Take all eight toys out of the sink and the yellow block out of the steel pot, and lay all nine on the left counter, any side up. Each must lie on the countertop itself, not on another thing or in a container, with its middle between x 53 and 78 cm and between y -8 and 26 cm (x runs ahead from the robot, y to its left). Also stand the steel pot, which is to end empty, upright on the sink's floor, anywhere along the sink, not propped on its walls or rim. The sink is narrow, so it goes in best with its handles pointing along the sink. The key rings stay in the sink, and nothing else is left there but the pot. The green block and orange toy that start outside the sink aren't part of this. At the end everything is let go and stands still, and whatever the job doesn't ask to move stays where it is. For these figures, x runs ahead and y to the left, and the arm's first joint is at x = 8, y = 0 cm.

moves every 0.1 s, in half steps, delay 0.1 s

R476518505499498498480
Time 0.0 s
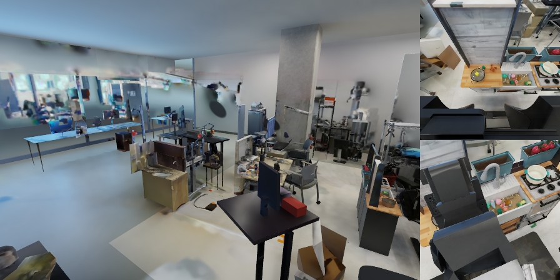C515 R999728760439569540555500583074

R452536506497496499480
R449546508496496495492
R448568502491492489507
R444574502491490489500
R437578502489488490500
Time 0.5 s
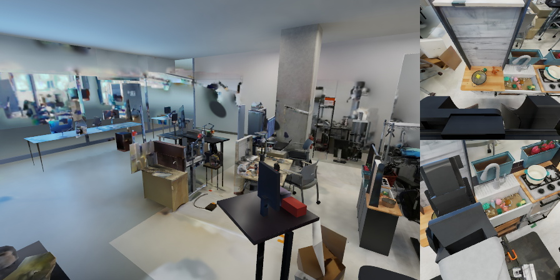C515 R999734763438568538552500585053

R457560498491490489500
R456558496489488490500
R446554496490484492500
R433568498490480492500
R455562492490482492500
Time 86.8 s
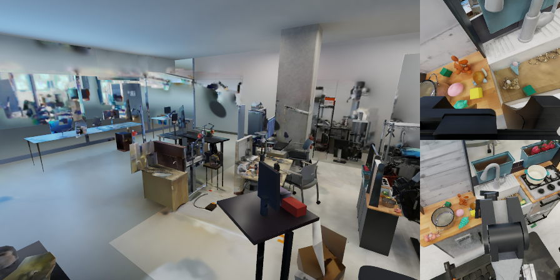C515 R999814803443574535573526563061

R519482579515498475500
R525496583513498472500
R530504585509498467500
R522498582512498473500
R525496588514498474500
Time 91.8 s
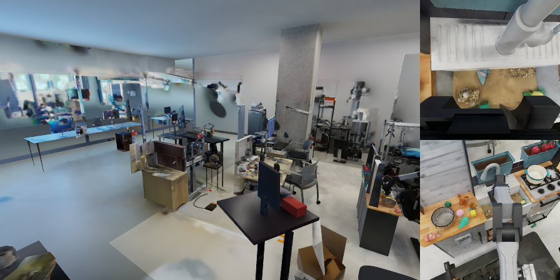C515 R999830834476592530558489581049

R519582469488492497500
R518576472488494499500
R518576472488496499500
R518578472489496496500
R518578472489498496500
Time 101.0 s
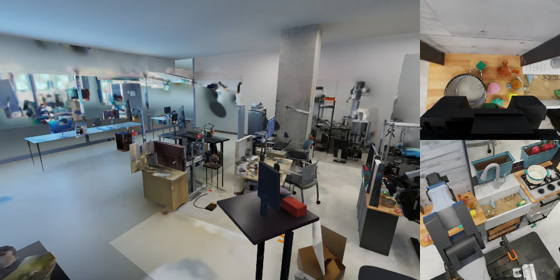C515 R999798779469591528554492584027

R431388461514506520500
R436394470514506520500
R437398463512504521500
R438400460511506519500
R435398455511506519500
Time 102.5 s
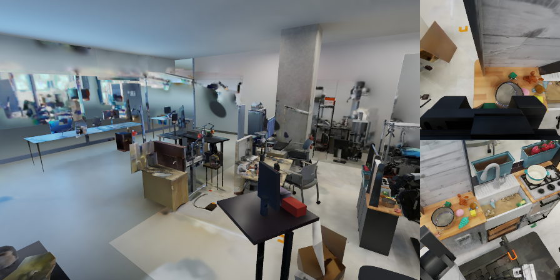C515 R997783747459584535556493582027

R494564487505504502500
R507576492505504497500
R514586496504504494500
R517590499504504494500
R516592497502504495500
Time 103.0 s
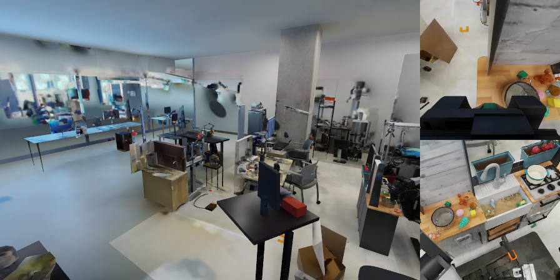C515 R995796744457583536557494582027

R518578496501502493500
R517568494501502493500
R511556495
R507546497
R507538497
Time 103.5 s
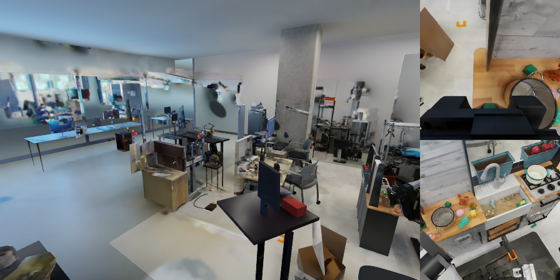C515 R997810743459584536558493581027

R509536496
R509532496
R509530496
R509530496
R507530497
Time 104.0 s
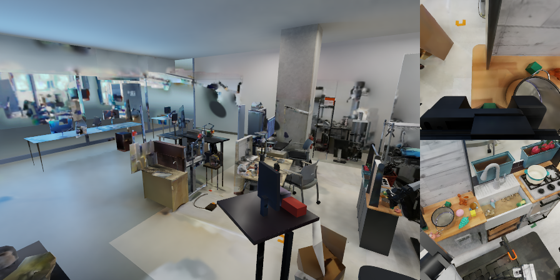C515 R997815743459584536558493581027

R509532496
R507528497
R507522497
R505514497
R505510497
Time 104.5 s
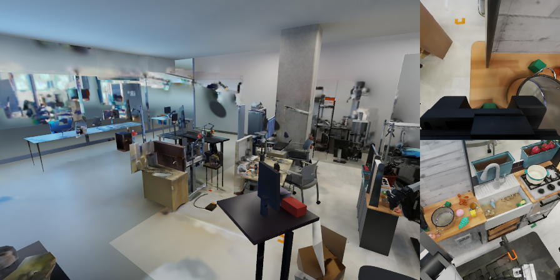C515 R998818743460584536558492581027

R505510497
R505510497
R505506496
R501504497
hold
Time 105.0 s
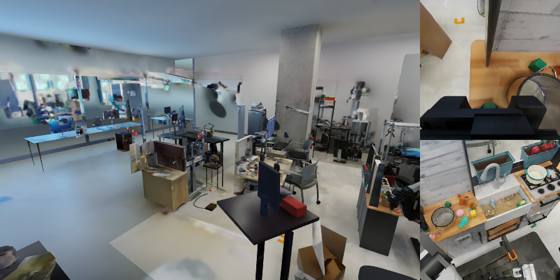C515 R999819743460584537558491581027

hold
hold
hold
hold
hold
R498498501500500500517
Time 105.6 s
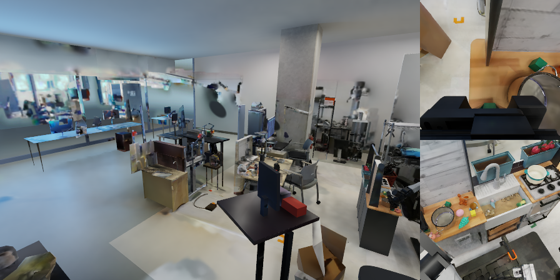C515 R999820743461584538558491581027

R498498501500500500517
R498498501501500502511
R498496501
R498496501
hold
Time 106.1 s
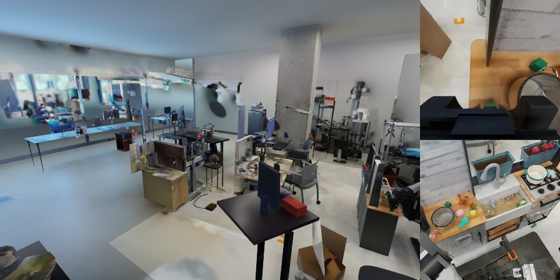C515 R998820743460584538558491581045

hold
R496466500499500503500
R489436501501500506500
R487410500502500508500
R482384499502500510500
R476348505504498514500
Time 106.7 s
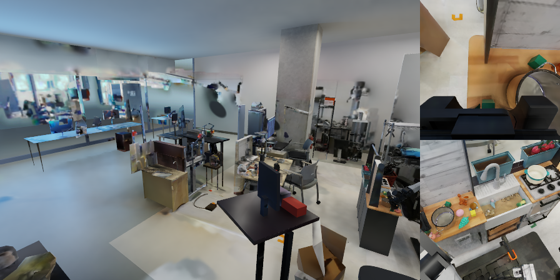C515 R999819742463585537558489581045

R476326509506498517500
R477358508505498515500
R502374534504498514500
R529390559506496508500
R545414574505496506500
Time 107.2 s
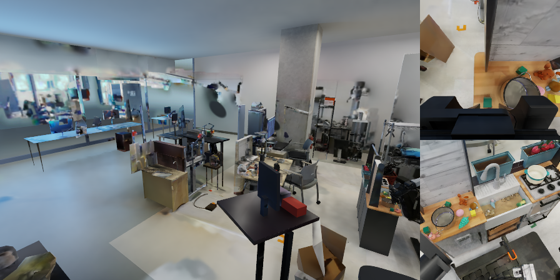C515 R999799744459582539558491581045

R543426593507496510500
R541436594505496511500
R528448562503492507500
R526458552503490507500
R527460554504490509500
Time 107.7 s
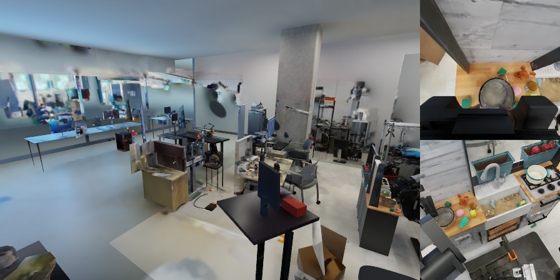C515 R999795760459580543560489579045

R535460563504490509500
R526456556504492509500
R527456563504492509500
R527458563505490511500
R534462568505490511500
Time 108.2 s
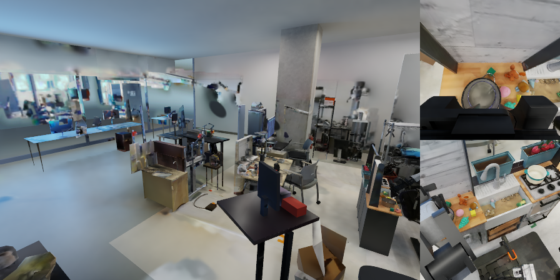C515 R999797770457579544559488580045

R525462555504490509500
R529464557506490508500
R527466558507490510500
R535468566507490510500
R526464556507492510500
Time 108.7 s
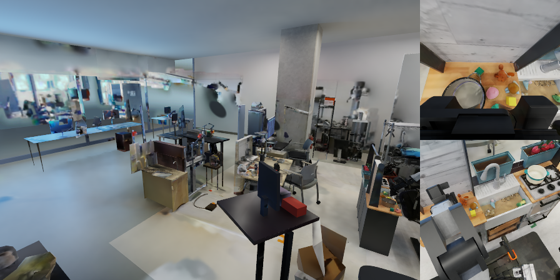C515 R999799781455578544558488580045

R529466557507490510500
R528466560507490510500
R534470568507488510500
R524466557507490510500
R529472557509490509500
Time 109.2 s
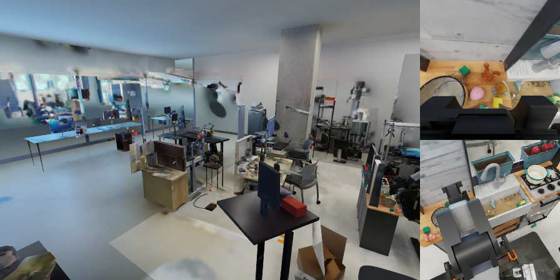C515 R999802793453576546559487580045

R529478557509490509500
R535484563508490507500
R530484552505490506500
R533494553504490505500
R536506554504490505500
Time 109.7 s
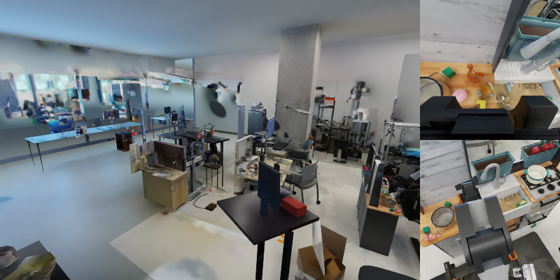C515 R999802806450572549559486580045

R543514560506490504500
R538522544503490501500
R543536542499490498500
R538540544500490500500
R539540557503490501500
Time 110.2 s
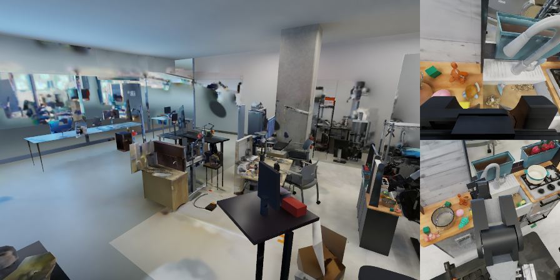C515 R999805815448570550558486580045

R530524550503490503500
R516518554504490505500
R504516557507490506500
R502526561507490506500
R512538560504492505500
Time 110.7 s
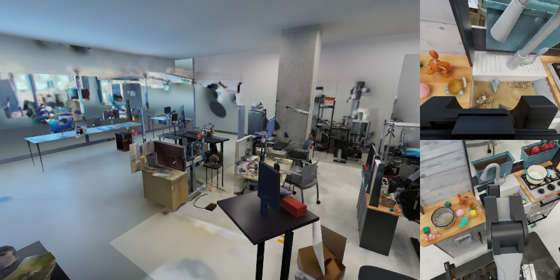C515 R999814823448571549557486581045

R506550557504492505500
R494550553504492505500
R484546547504492505500
R482528537504492505500
R482516533504494505500
